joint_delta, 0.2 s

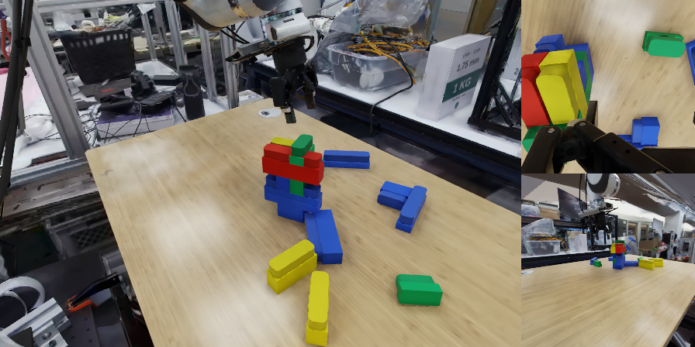R joints 12 26 3 -93 -16 121 92, 676 123 197, 9 -21 -97, 94 35 1, 87. Camera 233 -405 494, 43 71 -55, 83 -55 -6

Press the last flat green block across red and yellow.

R548669474665456477585499
